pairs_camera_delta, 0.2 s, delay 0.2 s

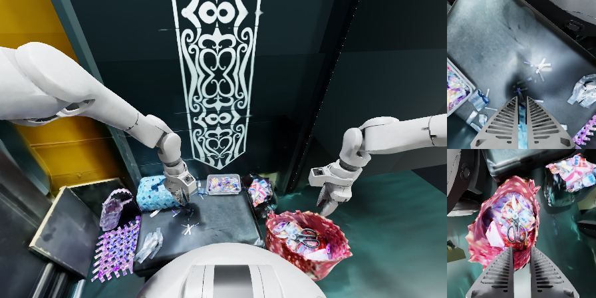R 391 239 717, 0 78 62, 13 -62 77, 34. L -173 231 797, 4 77 63, -65 50 -57, 14. Base. Camera 972, 0 -78 -62

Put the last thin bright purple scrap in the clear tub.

R: position x=+0 y=+0 z=+0 rotation rx=+0.0 ry=+0.0 rz=+0.1 grip=+2 | L: position x=-55 y=+24 z=+13 rotation rx=-0.9 ry=+5.0 rz=+7.4 grip=+2 | base forward=+0 left=+0 turn_left=+0.0
